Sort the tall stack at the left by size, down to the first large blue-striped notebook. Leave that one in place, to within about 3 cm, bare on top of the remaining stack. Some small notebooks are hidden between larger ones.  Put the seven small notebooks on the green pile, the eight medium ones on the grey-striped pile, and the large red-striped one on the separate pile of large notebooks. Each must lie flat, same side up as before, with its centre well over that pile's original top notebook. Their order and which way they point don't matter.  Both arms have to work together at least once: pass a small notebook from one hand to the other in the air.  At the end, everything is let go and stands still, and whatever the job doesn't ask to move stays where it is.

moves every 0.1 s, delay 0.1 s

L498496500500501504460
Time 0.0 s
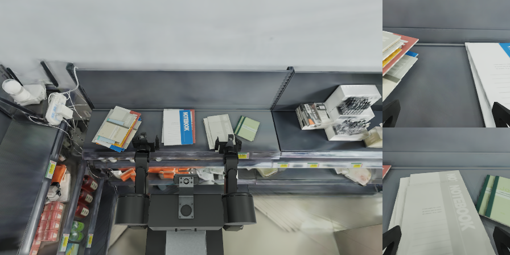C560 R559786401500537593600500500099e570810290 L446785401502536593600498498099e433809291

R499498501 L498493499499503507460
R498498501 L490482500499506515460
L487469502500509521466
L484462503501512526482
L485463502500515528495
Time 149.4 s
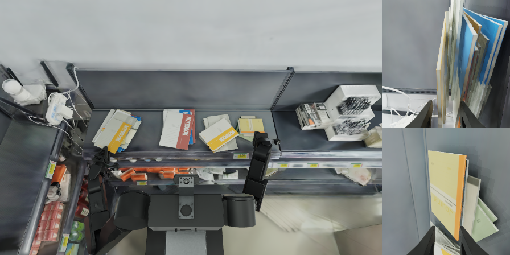C560 R603789409498556583501583444026e595798311 L388793384517500599500600500029e397789261

hold
hold
L500499501500500500471
L500500500500500500471
L500499500500500500485
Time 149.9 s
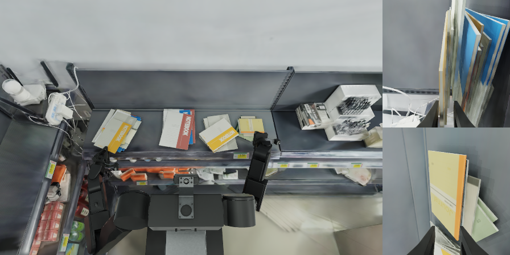C560 R603789409498556583501583444026e595798311 L388793385517499599500600501010e397789262

hold
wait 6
L500492498502500500498
L500484496503500500498
L511480491503501500498
L524474486504502500498
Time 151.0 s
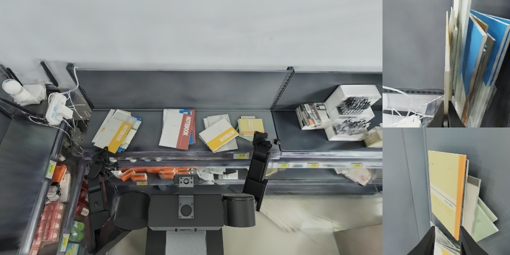C560 R603789409498556583501583444026e595798311 L388791385516499599500600500003e397789261

L547479479503504500498
L562484475502506500498
L575489477501508499498
L580490481500508499498e512502486
L581487491501509499498e509506500
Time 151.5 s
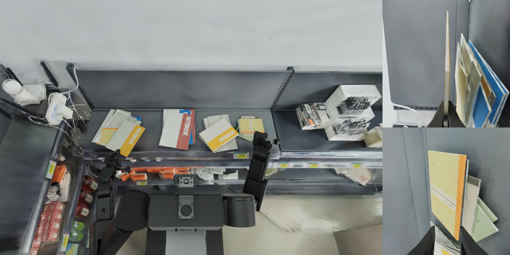C560 R603789409498556583501583444026e595798311 L411785378522500598499600500003e402790255

L582487497501511499498
L579486506502509497498
L578480514504509497498
L577478515504510497498e516523545
L576481514503510497498e518521547
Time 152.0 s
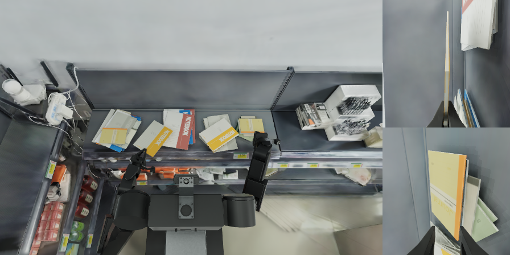C560 R603789409498556583501583444026e595798311 L448784381535504594498600496003e407796264

L576483513503510498498
L577482514503509497498
L575484514502509497498
L574487514501509497498
L570493515500509499498
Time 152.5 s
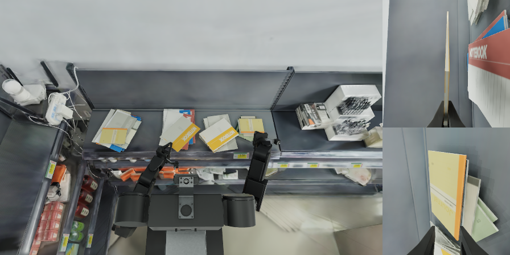C560 R603789409498556583501583444026e595798311 L483779388548503587497600498003e419805288

L569497515498509499498e534504548
L565498514498508500498e532500547
L565499513498510500498
L565502512497510500498
L563504513496508501498
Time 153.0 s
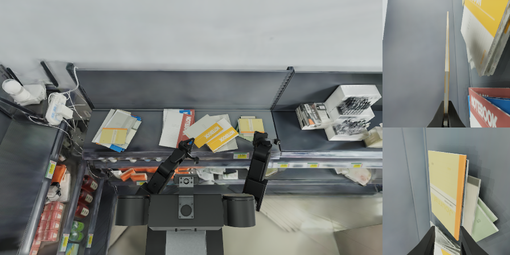C560 R603789409498556583501583444026e595798311 L514780395560508579494600494003e434807309

L554507511496507502498
L547509509497507502498e523491530
L527513506497504503498e508493520
L514515504497502502498
L506507501
